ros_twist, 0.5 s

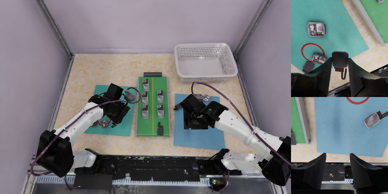R 171 -175 120, 38 -1 -93, 0 -100 1, 54. L 224 197 88, 27 -21 -94, -65 -76 -2, 33. Camera -157 25 954, 51 3 -86, 1 -100 -3

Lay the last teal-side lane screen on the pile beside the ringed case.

right_twist: {linear: {x: 0.000, y: 0.000, z: 0.000}, angular: {x: 0.00, y: 0.00, z: 0.00}}
right_gripper: {position: 0.054}
left_twist: {linear: {x: 0.023, y: 0.232, z: -0.045}, angular: {x: 0.02, y: 0.00, z: -0.79}}
left_gripper: {position: 0.018}
